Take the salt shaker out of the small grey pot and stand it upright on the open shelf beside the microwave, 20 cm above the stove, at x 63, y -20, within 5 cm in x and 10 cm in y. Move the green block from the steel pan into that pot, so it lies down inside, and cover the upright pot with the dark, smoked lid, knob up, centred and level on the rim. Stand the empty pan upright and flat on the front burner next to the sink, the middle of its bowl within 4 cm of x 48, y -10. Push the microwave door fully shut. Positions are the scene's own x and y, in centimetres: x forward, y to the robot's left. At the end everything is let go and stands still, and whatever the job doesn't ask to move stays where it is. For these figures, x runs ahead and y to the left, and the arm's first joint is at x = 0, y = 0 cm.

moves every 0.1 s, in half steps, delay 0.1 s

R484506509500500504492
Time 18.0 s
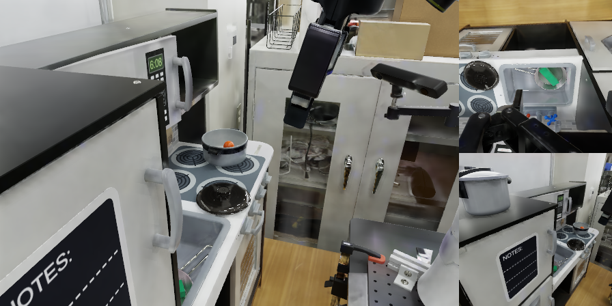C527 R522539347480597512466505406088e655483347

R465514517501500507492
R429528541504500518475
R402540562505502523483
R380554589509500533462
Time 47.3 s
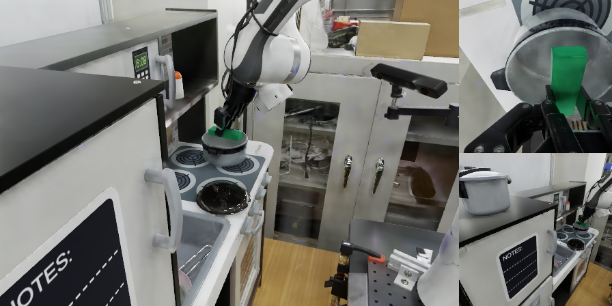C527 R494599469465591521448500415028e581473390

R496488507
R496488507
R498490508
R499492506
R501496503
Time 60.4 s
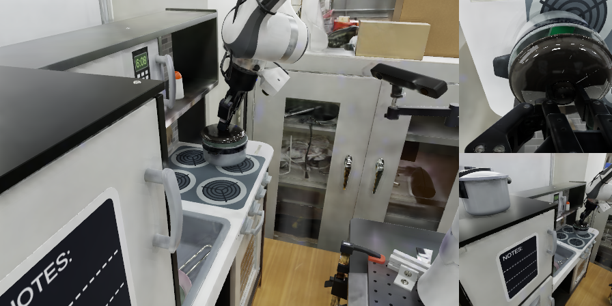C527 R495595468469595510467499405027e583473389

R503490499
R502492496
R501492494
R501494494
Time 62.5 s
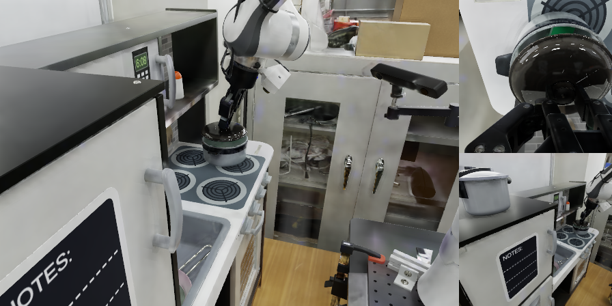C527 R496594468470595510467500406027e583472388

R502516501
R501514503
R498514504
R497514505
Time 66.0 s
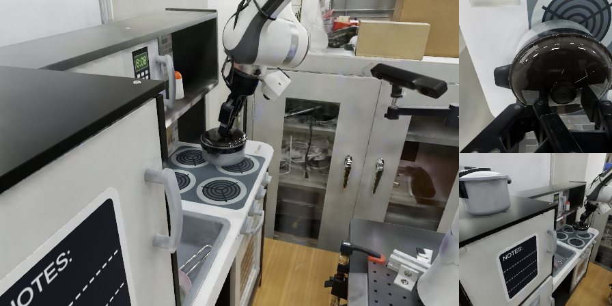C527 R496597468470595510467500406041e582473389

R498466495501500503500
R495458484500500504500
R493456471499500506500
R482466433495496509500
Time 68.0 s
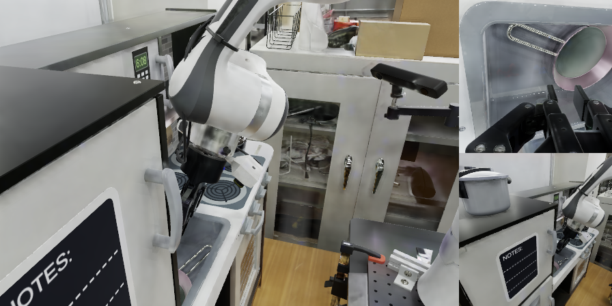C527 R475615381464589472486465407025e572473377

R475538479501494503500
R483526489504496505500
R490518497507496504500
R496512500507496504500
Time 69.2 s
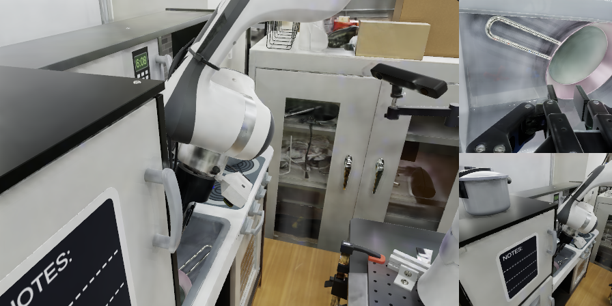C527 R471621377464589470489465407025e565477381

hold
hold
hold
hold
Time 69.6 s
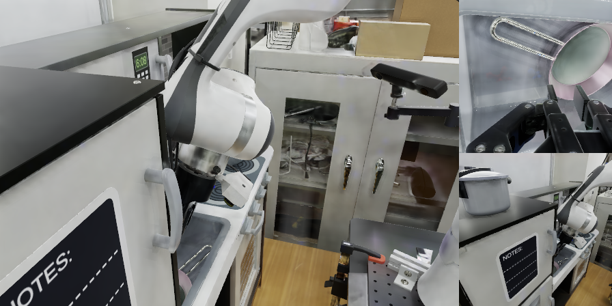C527 R471621377464589471489465407025e565478381

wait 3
R501516498498498499500
R500534496497498496500
R500544496
R497552496
R496552500496498498500
R494548503
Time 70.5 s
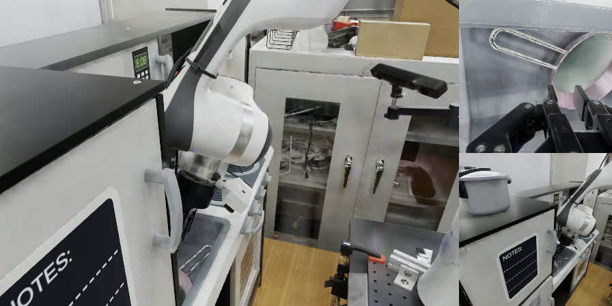C527 R472625376466589469489464407025e563480383

R494540503
R493532505
R494520503
R494512503
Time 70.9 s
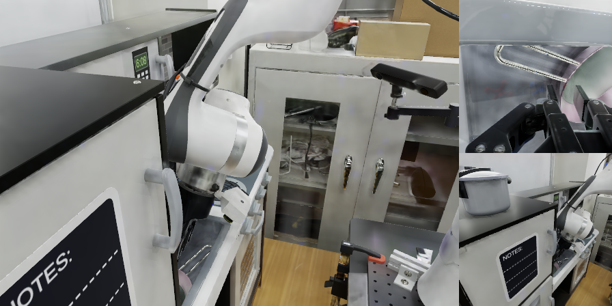C527 R472631376467589468490463408025e559483386

R495506504
R495502504
R498502504
R498502504
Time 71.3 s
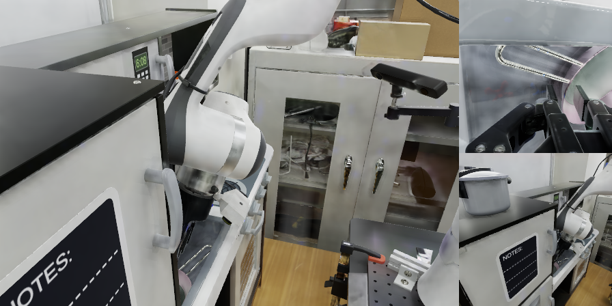C527 R472632376467589468490463408025e558484386

R499502502500502500474
R500502500500502500474
R498502499500500500475
R499500497500500500492
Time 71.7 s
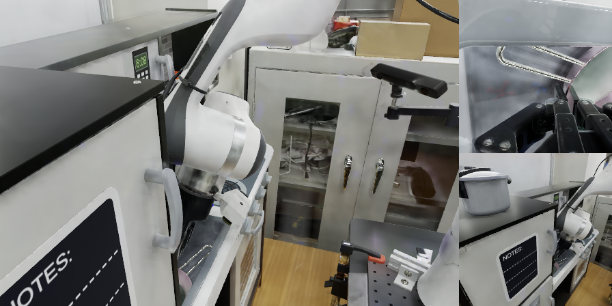C527 R471632377466589469489463408006e558484387

hold
R503504499
R503504499
R503504499
R503504499
R503504499
R503504499
R503486499
R504470500
R509442505496502500496
R512412507491504500496
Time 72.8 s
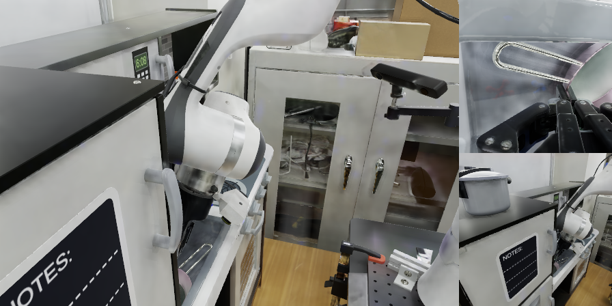C527 R471631377466589469489463408004e559483386

R520392513487508499496
R532380520482510499496
R543390521483510498496
R547406519483510498496
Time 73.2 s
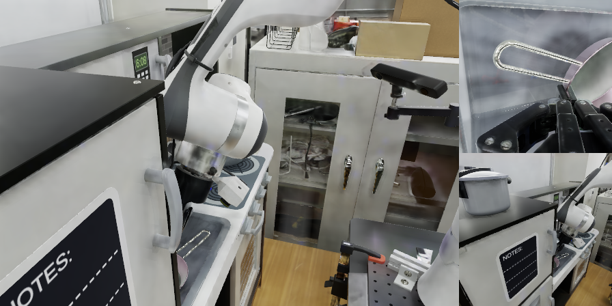C527 R471620379463585463487456411004e565479384

R545428513484508496496
R539442508486508497496
R530456500489508496496
R523464496493506496496
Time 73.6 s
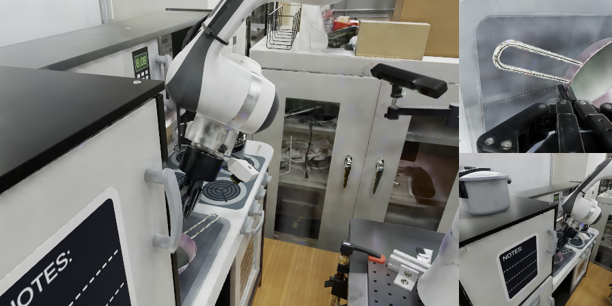C527 R474614382463583460485452414004e571475382

R516468493495506497496
R514470492495504497496
R513468493495504497496
R513468493496504498496
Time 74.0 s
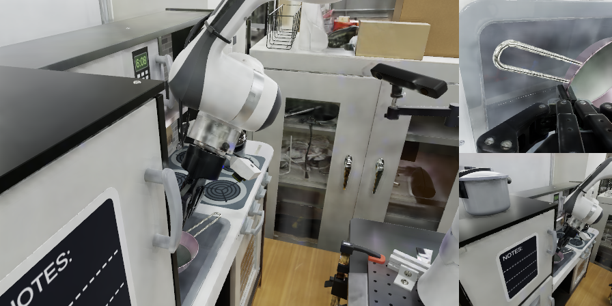C527 R475613381463583458484450415004e573474381

R511470497
R509474500
R504482500
R501492498
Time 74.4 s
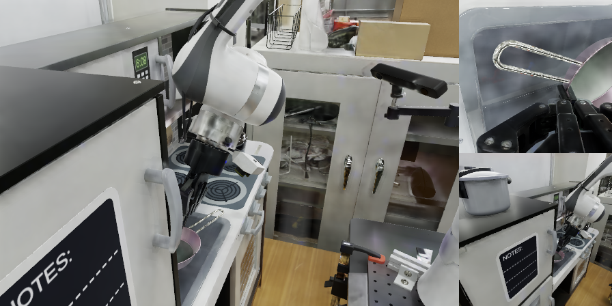C527 R477610381463583458482449416004e575472379

R498500499
R496506498
R496508500
R495508502
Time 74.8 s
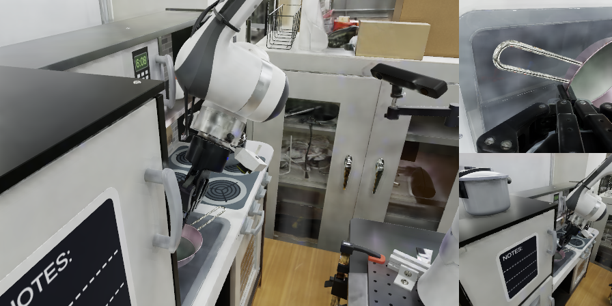C527 R477609381463583459482450415004e576471377

R495506502
R495506502
R495506502
R495506502
R493506501
R492504502
R491500504
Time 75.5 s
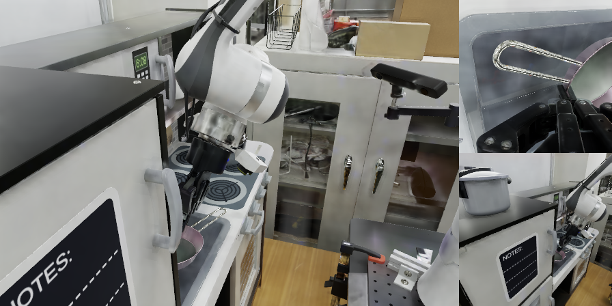C527 R478610381463583458482449416004e576472378

R491498504
R494498503
hold
hold
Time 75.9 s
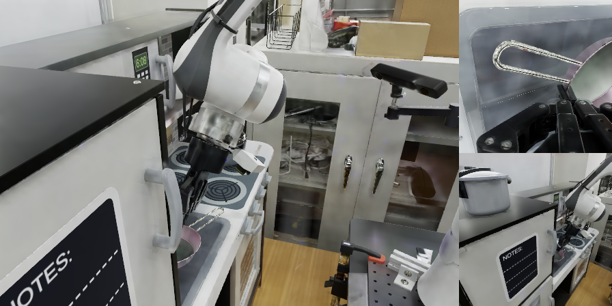C527 R476610381463583458482449416004e575472378

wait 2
R510490515
R520478529
R544468570504504500496
R568456604509504500496
R590458636512508500496
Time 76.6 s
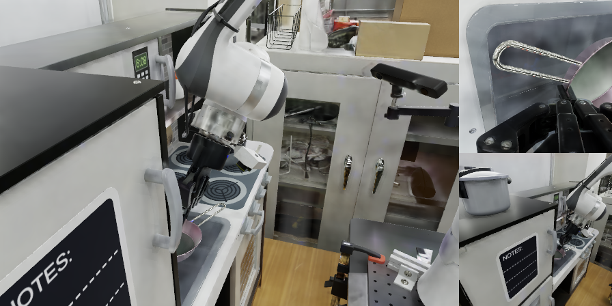C527 R478608389461584461479451415004e577471378

R607464655514512499496
R610478654515516494496
R605490645513516493496
R587500616511514492496
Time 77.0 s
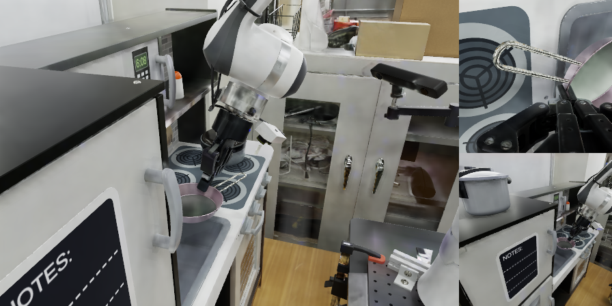C527 R490605415458586472470458414004e583470379

R572506597508512493496
R555512571508508493496
R543518555506504494496
R532522538505502496496
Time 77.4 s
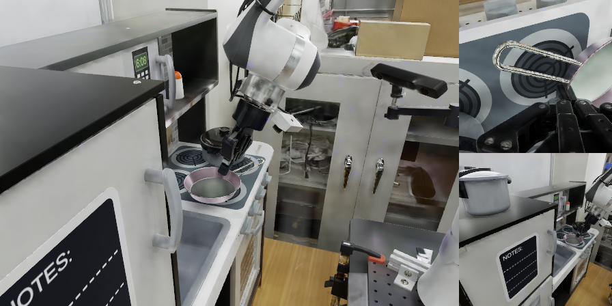C527 R498606429458588479463462415004e584470382

R525526530
R519528524502500496496
R514528519
R510526515
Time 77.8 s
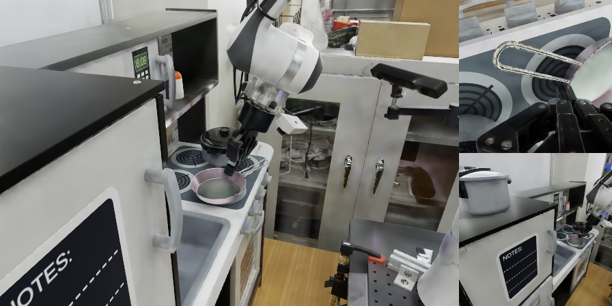C527 R500610432459589480461463416004e583471384

R509524512
R508516511
R506508510
R505502507
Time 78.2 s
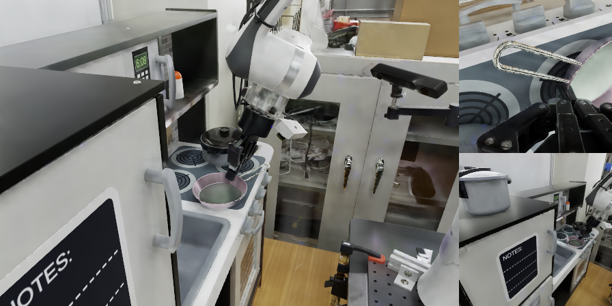C527 R501613433460590480461464415004e582472386

R505498507
R506498506
R506498506
R505498503
R504498500
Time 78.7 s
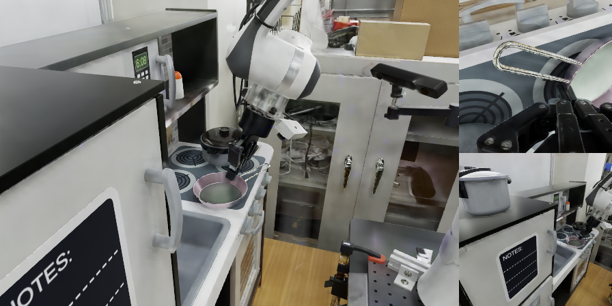C527 R501613434460590481461464415004e582472387

hold
R498498495
R499498493
R498498495
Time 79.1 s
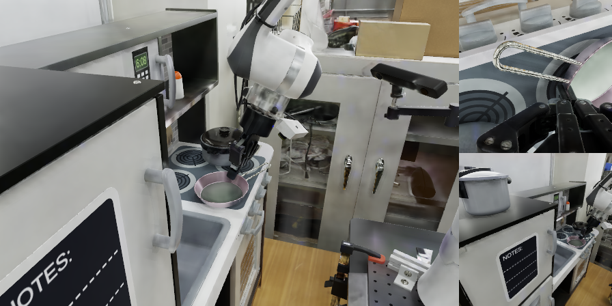C527 R501613434460589480462464415004e582472387

R500498496
hold
hold
hold
R500498500500500500516
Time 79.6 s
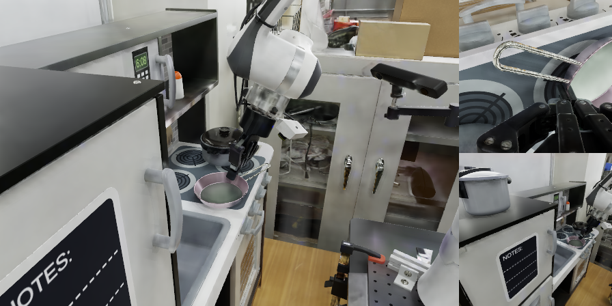C527 R501613433460589480462464415004e582472387

R500498500500500500516
R500498500500500500516
R500498500500500500505
hold
